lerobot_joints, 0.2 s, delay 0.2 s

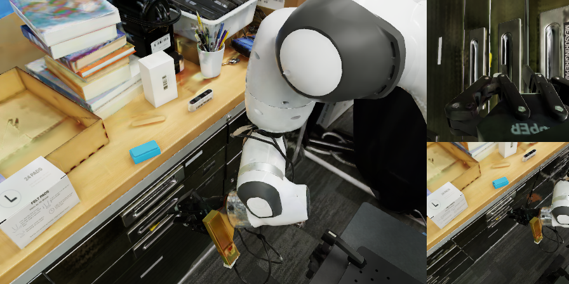R joints 0 44 -2 -133 146 118 -74, 549 93 174, 75 48 -45, 51 2 86, 27. Camera 165 355 935, 47 -50 -73, -73 -69 0
{"j1.pos": -0.3, "j2.pos": 44.4, "j3.pos": -1.6, "j4.pos": -132.7, "j5.pos": 145.6, "j6.pos": 118.3, "j7.pos": -74.2, "grip.pos": 32}

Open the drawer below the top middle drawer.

{"j1.pos": 1.8, "j2.pos": 54.0, "j3.pos": 1.1, "j4.pos": -124.4, "j5.pos": 148.6, "j6.pos": 117.3, "j7.pos": -76.6, "grip.pos": 32}
